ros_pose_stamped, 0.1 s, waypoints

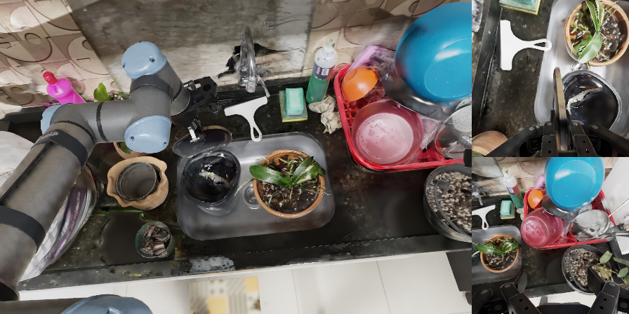R 373 -373 414, 45 -3 -89, 0 -100 3, 87. L 555 164 166, 5 -17 -98, -95 -31 1, 16. Camera 154 6 895, 41 7 -91, 3 -100 -7
right_pose: {position: {x: 0.3727, y: -0.3734, z: 0.4143}, orientation: {x: 0.973, y: 0.001, z: 0.229, w: 0.013}}
right_gripper: {position: 0.0872}
left_pose: {position: {x: 0.5553, y: 0.1640, z: 0.1656}, orientation: {x: 0.807, y: -0.584, z: 0.068, w: 0.056}}
left_gripper: {position: 0.0156}

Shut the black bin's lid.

right_gripper: {position: 0.0873}
left_pose: {position: {x: 0.5204, y: 0.1532, z: 0.1618}, orientation: {x: 0.792, y: -0.586, z: 0.156, w: -0.069}}
left_gripper: {position: 0.0000}
